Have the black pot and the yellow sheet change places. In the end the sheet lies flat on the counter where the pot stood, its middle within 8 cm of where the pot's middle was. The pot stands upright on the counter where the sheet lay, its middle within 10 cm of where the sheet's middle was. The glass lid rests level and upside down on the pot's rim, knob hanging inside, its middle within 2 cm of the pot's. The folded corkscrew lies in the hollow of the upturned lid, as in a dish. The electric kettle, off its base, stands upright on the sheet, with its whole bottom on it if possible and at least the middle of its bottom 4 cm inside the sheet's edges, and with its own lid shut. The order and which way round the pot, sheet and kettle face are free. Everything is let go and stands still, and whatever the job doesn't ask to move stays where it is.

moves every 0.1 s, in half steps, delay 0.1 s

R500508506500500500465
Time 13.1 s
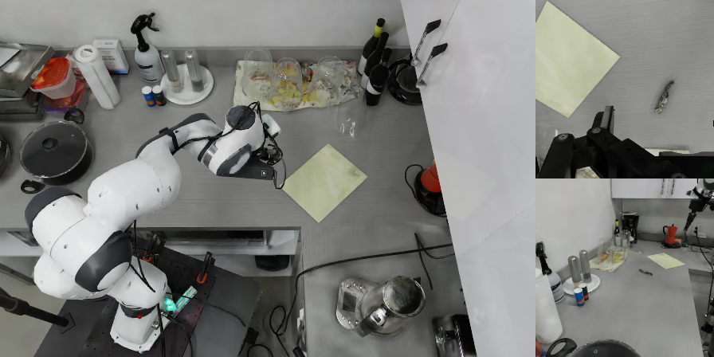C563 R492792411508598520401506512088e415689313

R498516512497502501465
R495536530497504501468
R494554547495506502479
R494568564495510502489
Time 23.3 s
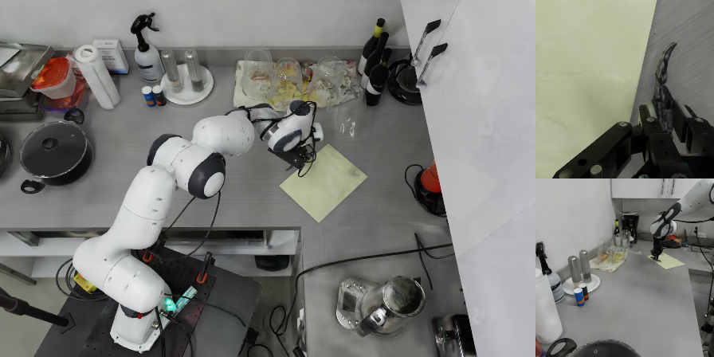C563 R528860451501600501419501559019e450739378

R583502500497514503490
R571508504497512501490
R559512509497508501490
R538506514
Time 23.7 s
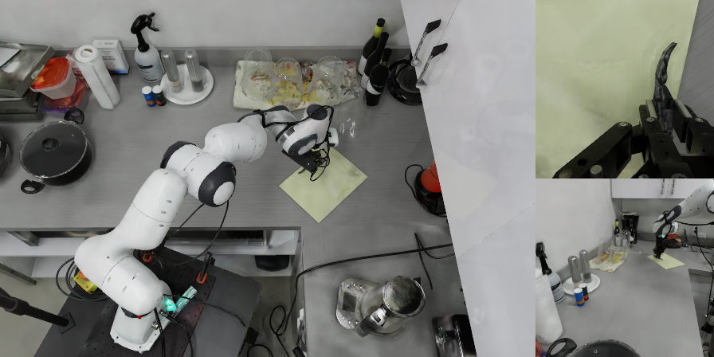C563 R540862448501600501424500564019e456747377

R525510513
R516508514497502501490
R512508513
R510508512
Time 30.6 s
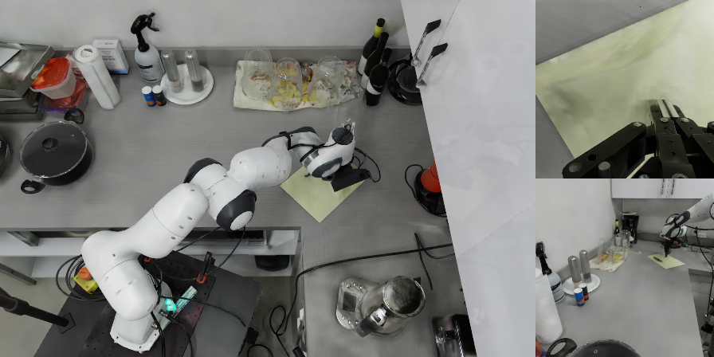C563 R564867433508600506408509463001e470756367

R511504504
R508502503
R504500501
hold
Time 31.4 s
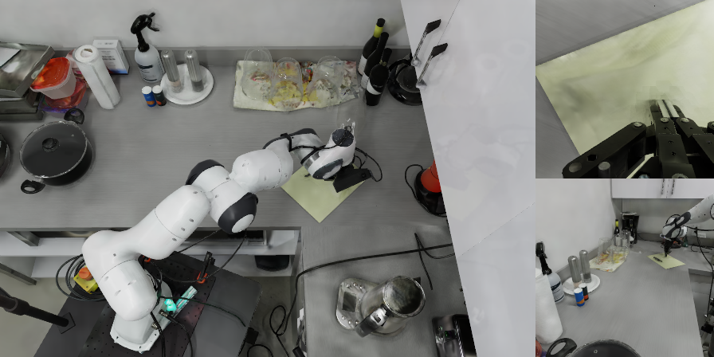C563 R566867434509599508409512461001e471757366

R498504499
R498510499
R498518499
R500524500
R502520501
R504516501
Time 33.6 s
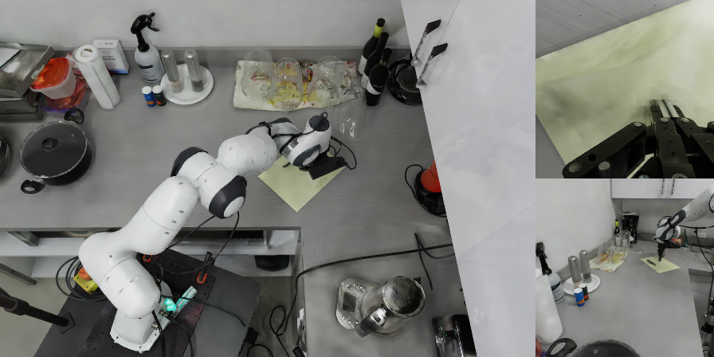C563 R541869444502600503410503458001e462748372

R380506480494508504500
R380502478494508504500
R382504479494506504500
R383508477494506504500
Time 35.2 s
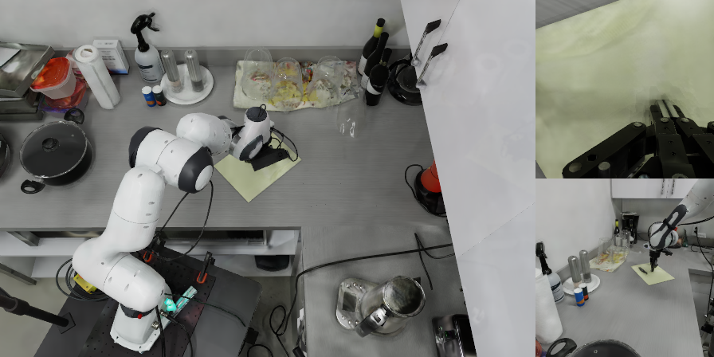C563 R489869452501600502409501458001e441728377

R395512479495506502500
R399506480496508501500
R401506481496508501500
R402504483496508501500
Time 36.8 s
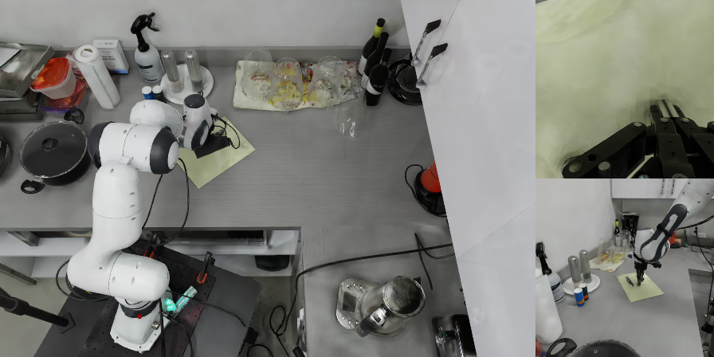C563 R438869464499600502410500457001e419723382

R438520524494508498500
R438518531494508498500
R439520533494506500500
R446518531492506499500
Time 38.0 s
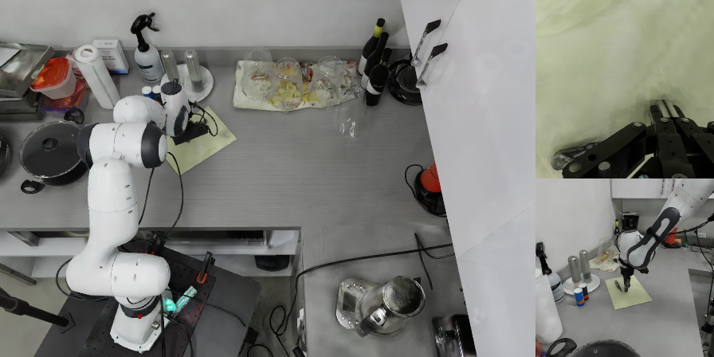C563 R418869478499600503409500458001e411729387

R488524498492506497500
R488522498492508497500
R489520496492508497500
R492520493492506497500
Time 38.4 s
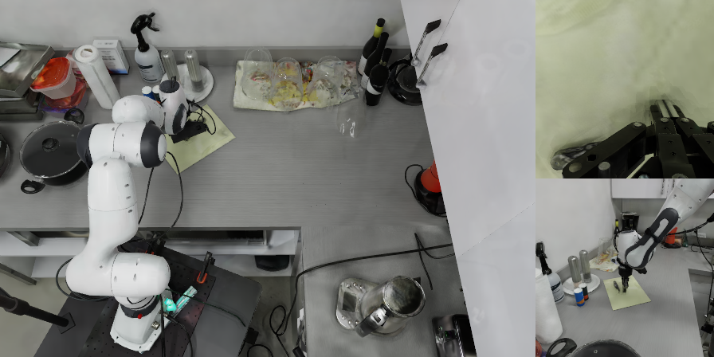C563 R416869480499600503409500458001e410730387

R495520490492506497500
R498520487492506497500
R501520485492506497500
R500500500500500500500
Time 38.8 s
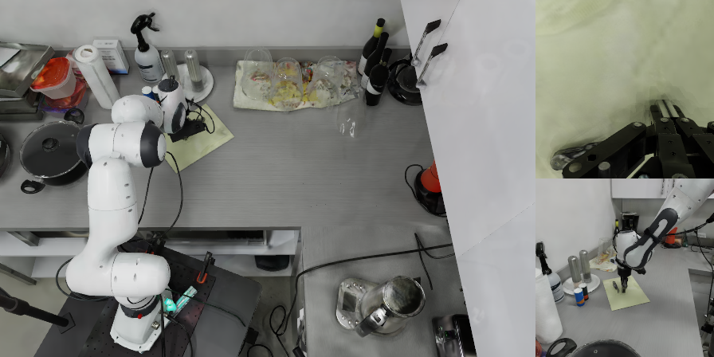C563 R415869480499600503409500458001e409731388

hold
hold
hold
R505500498
R505500498
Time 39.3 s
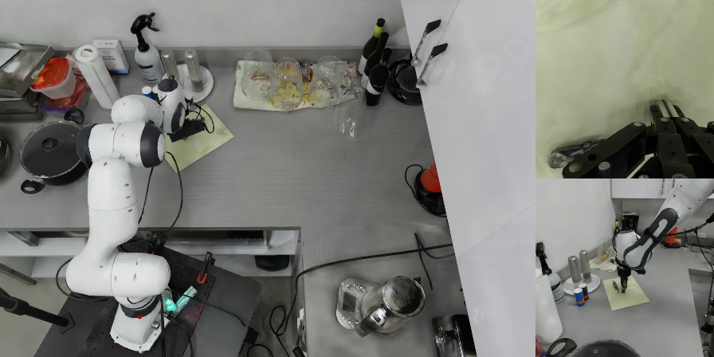C563 R414869481499600503410500457001e409731388

R505500498
R505500498
R505500498
R504500499
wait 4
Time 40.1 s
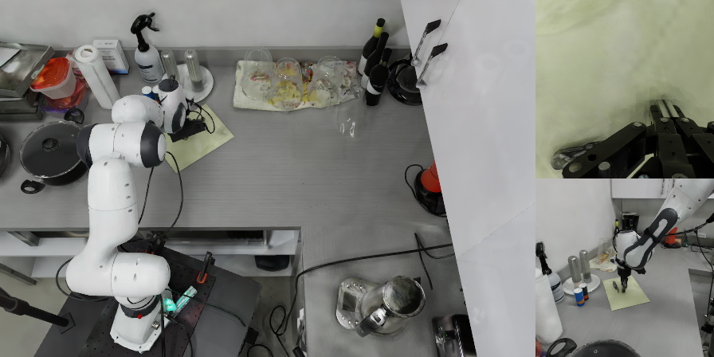C563 R415869481499600503409500458001e409730388

hold
R496490499
R494478498
R477458492500490500500
R462438488500484500500
R438426477498474499540
R419422464496468501540
R418430455496468501540
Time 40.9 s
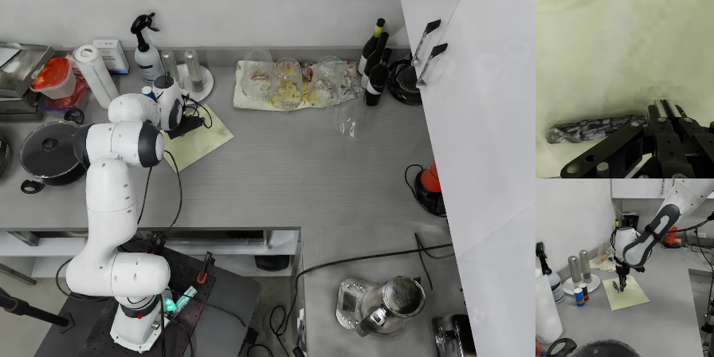C563 R411864482499600505413502451009e408728386

R416436450496466501540
R415442446494464500540
R420446445494464500540
R415446446494462498532
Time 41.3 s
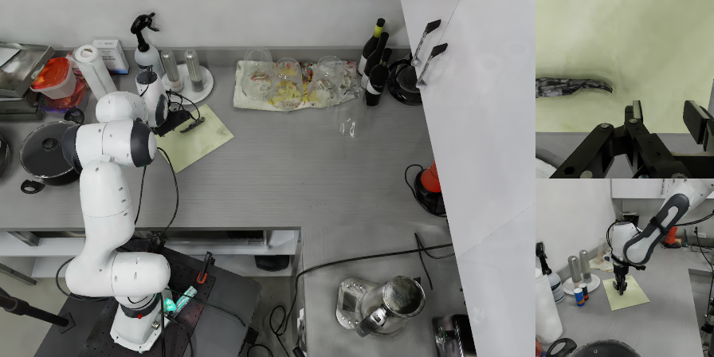C563 R398857479498600504423501437048e405722382

R415446446496460499523
R419448447496462499513
R419446447494462498500
R419446447494460498500
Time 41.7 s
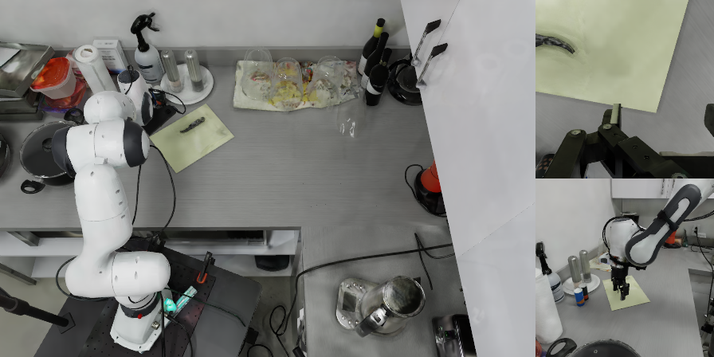C563 R385852475498600503436501423076e402718379

R422446450496462499500
R420446450496462499500
R420446450496462499500
R425448449497462497500
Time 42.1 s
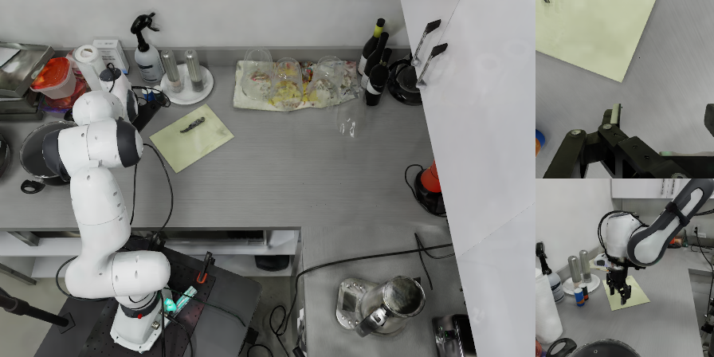C563 R373846472498600503452501412076e399715376

R424446451497462497500
R422446450497460497500
R426448452497462497500
R423450453497462497500
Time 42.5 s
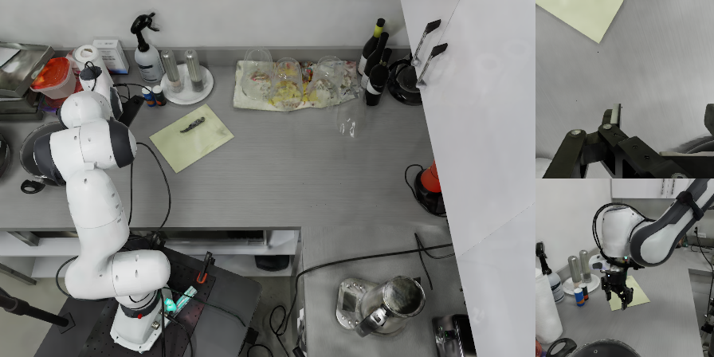C563 R360841468498600502469501405076e396713373

R423450453497460497500
R427454456497462497500
R423454459497462497500
R421456461497460497500
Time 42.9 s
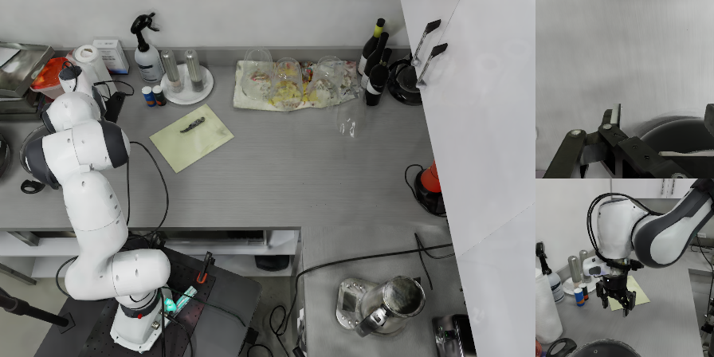C563 R348836463498600501488501401076e394711371

R423458466497462497500
R419460466498462495500
R418462468499462496500
R420464469499462497500
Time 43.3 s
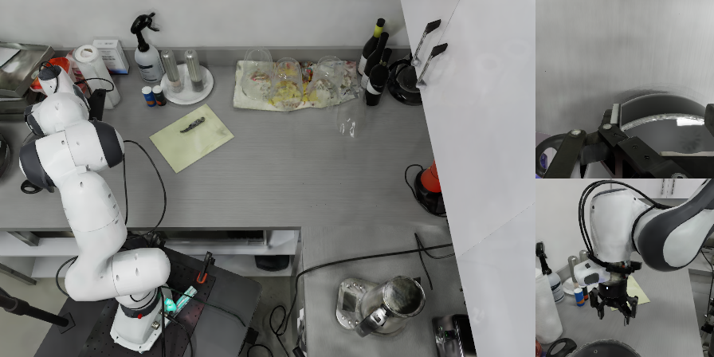C563 R335832459498600501507501400076e391710369

R416466467499462497500
R415468469497460497500
R418470473497462497500
R415476476497462497500
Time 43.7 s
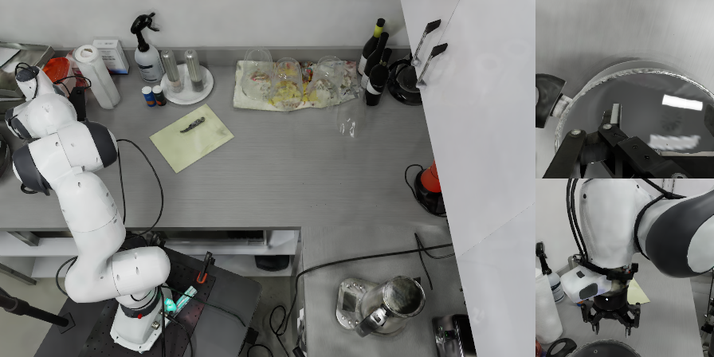C563 R323828454499600501526501403076e387710368

R418482479499464497500
R426486482499468497500
R440490484497474497500
R451494489497478497500
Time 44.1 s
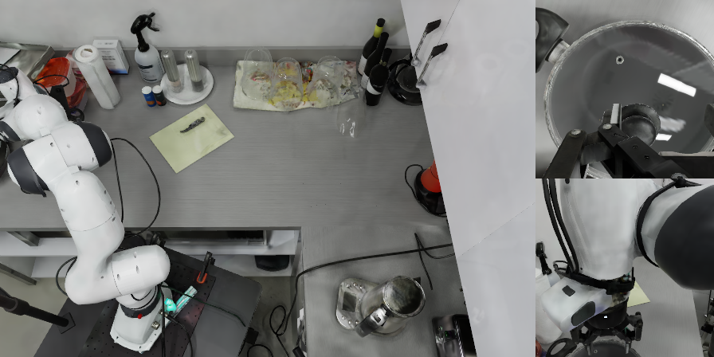C563 R311825451499600501542502409076e384712368

R458496491497482497500
R464498493498484499500
R469498493498486499500
R473498492498488499500
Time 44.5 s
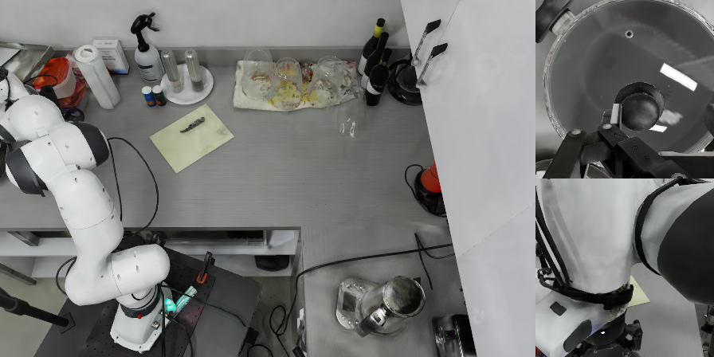C563 R306825449499600501549501413076e382713369

R475496493497490497500
R477500492497492497500
R479504492497492497500
R481504493498494499500
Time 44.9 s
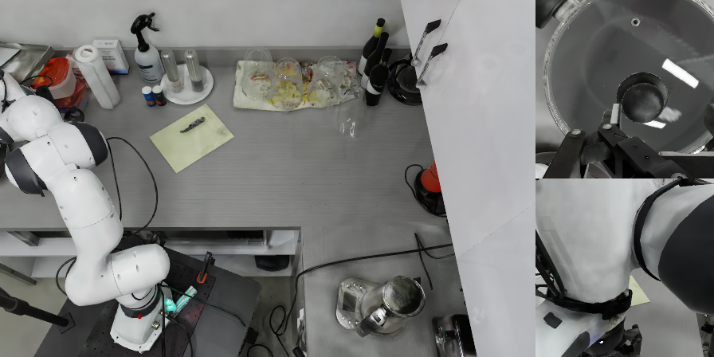C563 R303826449499600501553501415076e380715370

R487502495
R491498497
R491496497
R491494497
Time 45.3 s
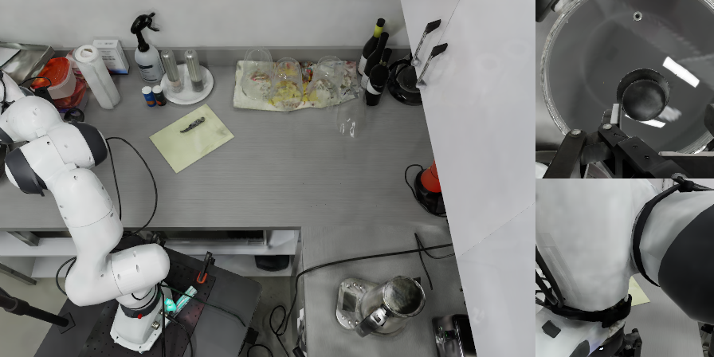C563 R302827448500600501554501416076e380715370

R492496497
R495498496
hold
hold
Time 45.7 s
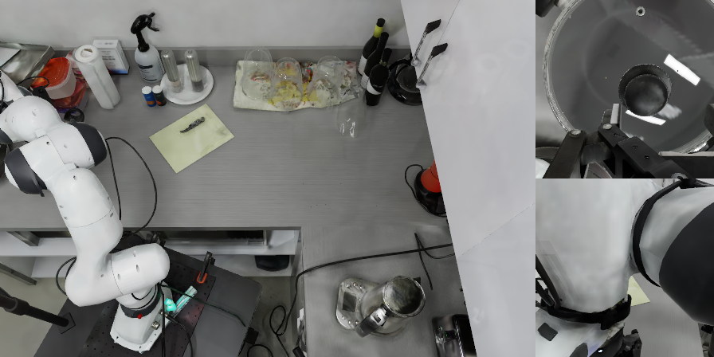C563 R301826448499600501555501416076e379715370

hold
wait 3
R500508506
R497518514
R498528518
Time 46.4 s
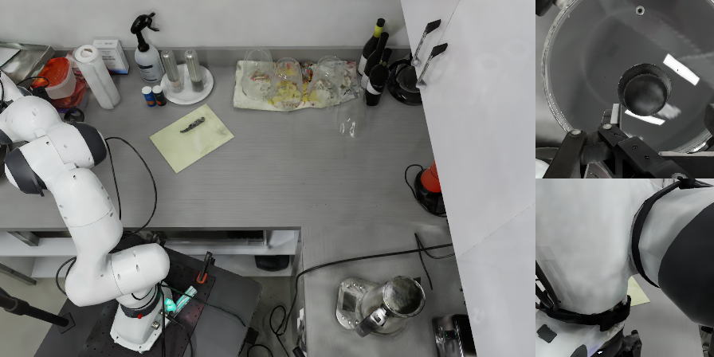C563 R301827448500600500555500416076e379716371

R498532518
R498532518
R498528516
R498522516
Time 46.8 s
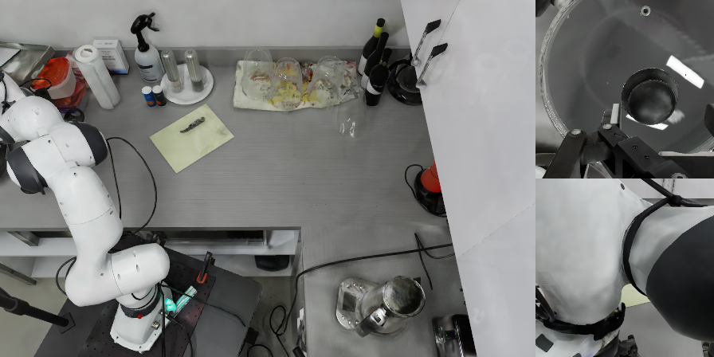C563 R300831449500600499555499416076e378719373

R497520514
R498520512
R498520510
R498516510
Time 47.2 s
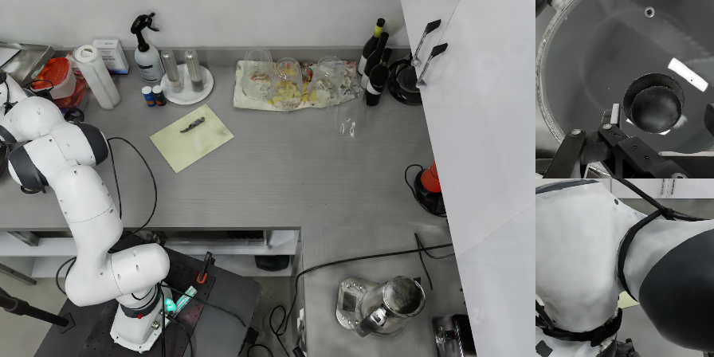C563 R301834450500600498555498416076e378721374

R496510511
R496506511504500501460
R496502511506500502460
R498502510504500501460
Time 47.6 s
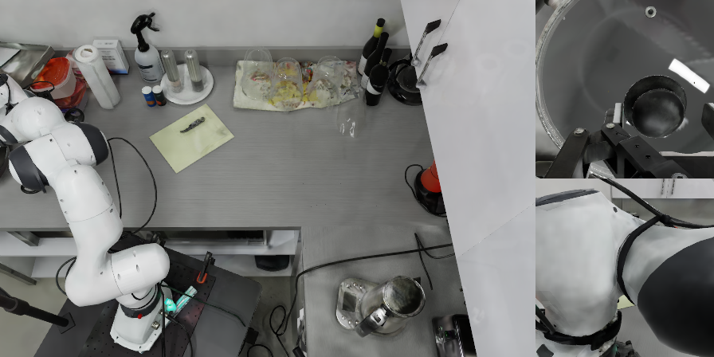C563 R300835450500600498555498416067e378721375

R498502510504500499460
R500502506504500499460
R501504503503500499460
R502504501502500501460
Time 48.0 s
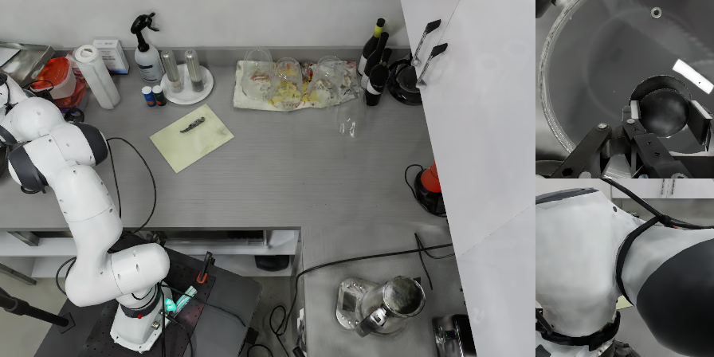C563 R300835451500600499555499416046e377721375

R504504501502500501460
R504504501
R504504501
R504504501
R502504501
R504504501
R504504501
R502504501
R504504501
R504504501
R504504501
R502504501
R504504501
R504504501
R502504501
R507504498
R513502494
R521500489
R530500481
R545498470500502500490
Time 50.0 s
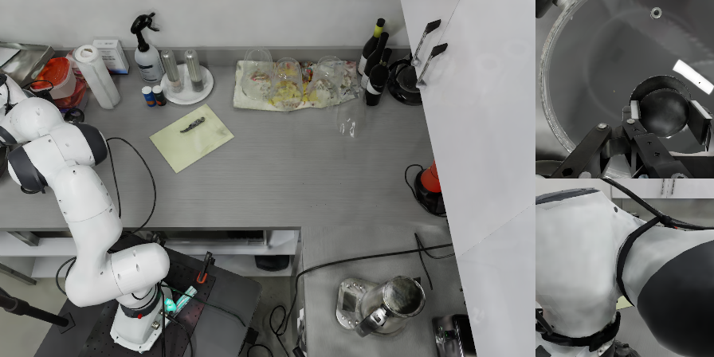C563 R300835451500600500555500417046e377721374

R561496461500504500490
R579496448498506499490
R593492436497506497490
R608492424495508496490
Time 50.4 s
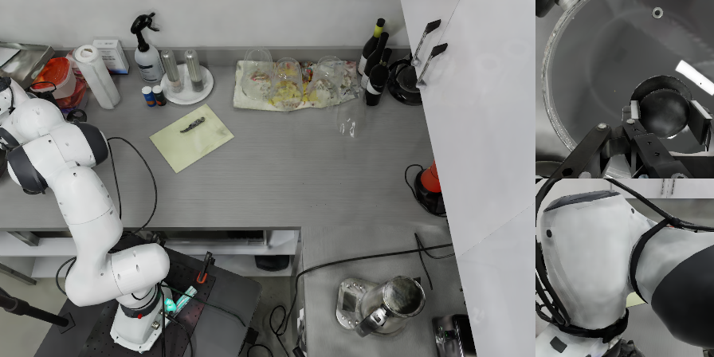C563 R303835450499600502555503416046e379718372

R616492415495510496490
R594488423494508498490
R595488420492510497490
R597486416492510499490
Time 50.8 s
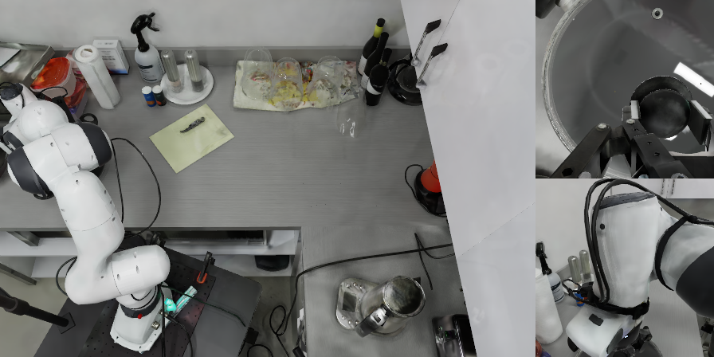C563 R315835444500600503553503415046e385711368

R580486425494508500490
R587488423494508500490
R593492421494508500490
R579490429494506500490
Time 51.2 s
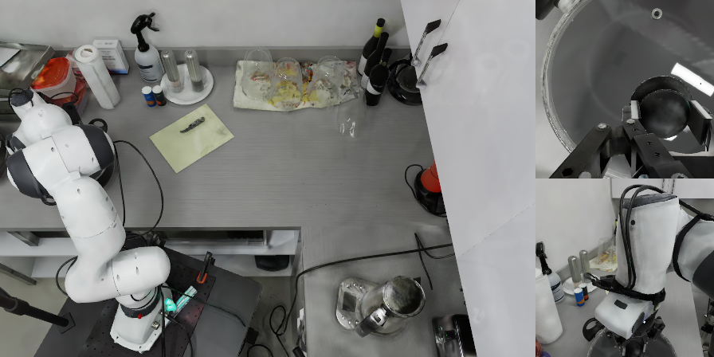C563 R324835439500600503550502414046e389706363

R586486427494506500490
R593488425494506500490
R580488433496506501490
R589490430496506501490
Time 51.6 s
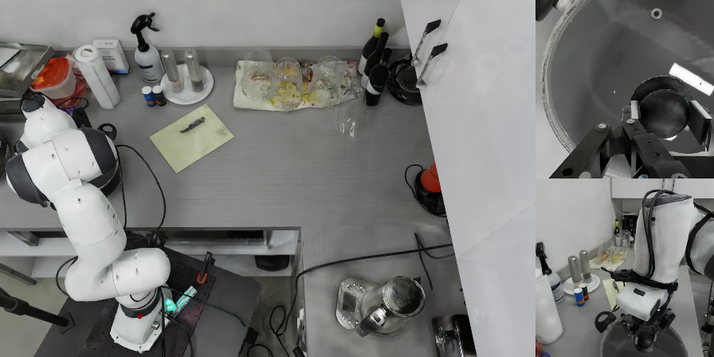C563 R334835433500600502548502413046e392701357

R594494430496508501490
R580496438496506501490
R590496435496506501490
R595496432496508501490
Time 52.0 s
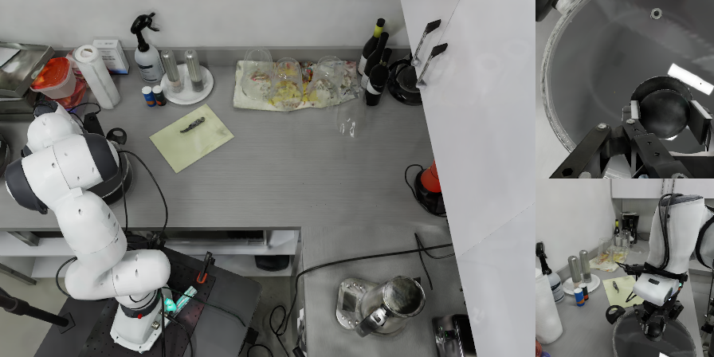C563 R344835429500600502546502411046e395698352

R582494438494506500490
R593494438494508498490
R599496438496508499490
R584496445496506499490
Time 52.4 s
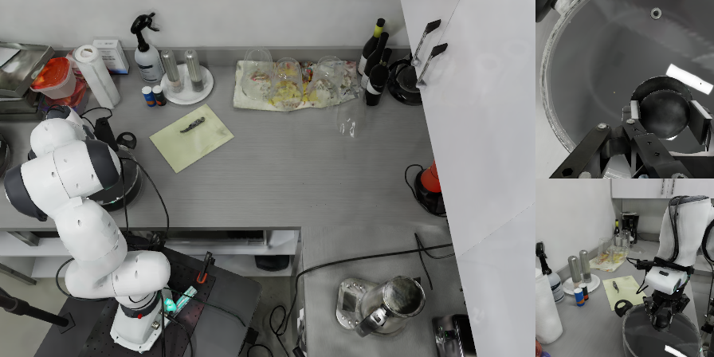C563 R353835424499600502544502410046e398695347

R593494444496506499490
R598496442496508499490
R583496447496508499490
R592494446496508499490
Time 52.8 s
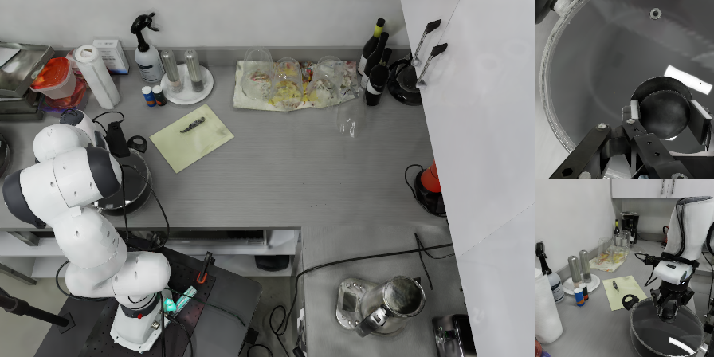C563 R364835421500600502542502409046e400693342

R598492446496508499490
R584492452497506501490
R592492452497508501490
R596496454498508499490
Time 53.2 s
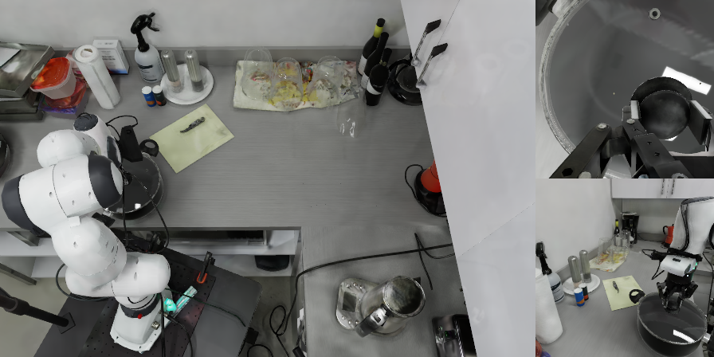C563 R375836417500600501540501408046e402691337

R579498458498506499490
R587502459498508499490
R592504457497508501490
R580502461497506501490
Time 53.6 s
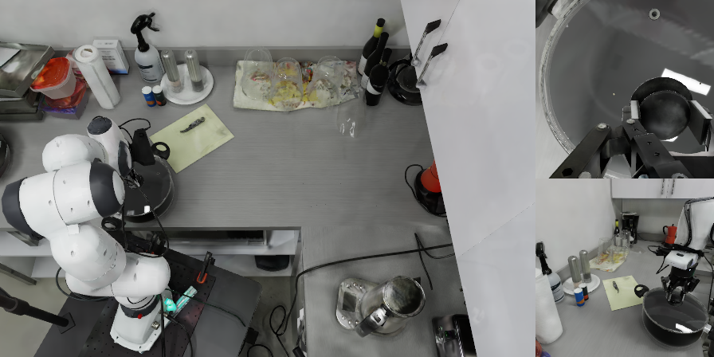C563 R385836415501600501537501407046e404690333

R590502458497508501490
R594504458497508501490
R578502460497508501490
R586496461497508501490
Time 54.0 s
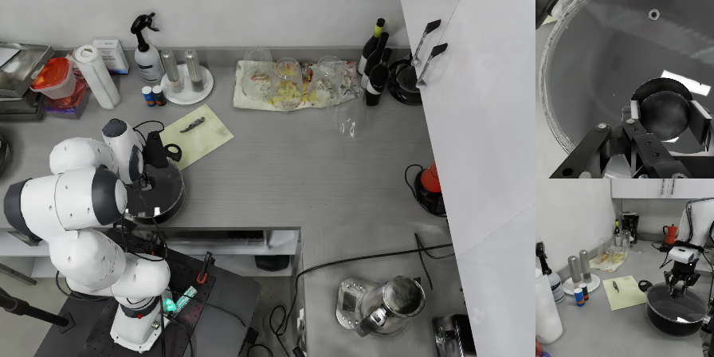C563 R396836413501600502535501406046e405690331

R593496461497508501490
R577496464497506501490
R584494467497508501490
R588498468497508501490
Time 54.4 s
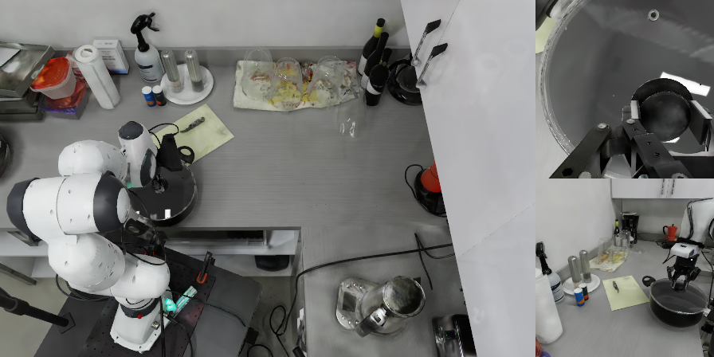C563 R407836411500600501532501405046e407689329

R574498472497506501490
R582504472497506501490
R591510473497506501490
R575506474498506499490
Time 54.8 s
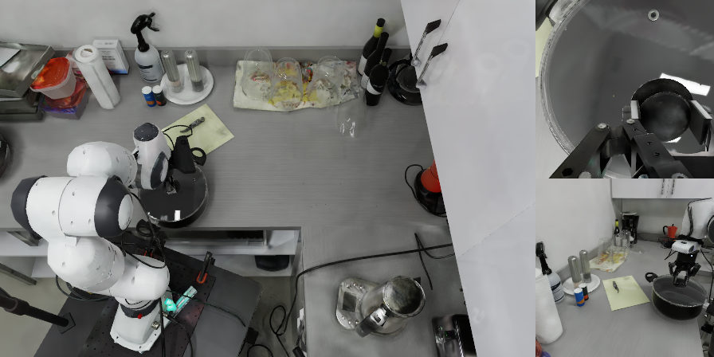C563 R418836410500600501530501404046e409689329

R585512478498506499490
R590516480498506499490
R576514483
R588516485496506501490e520504522
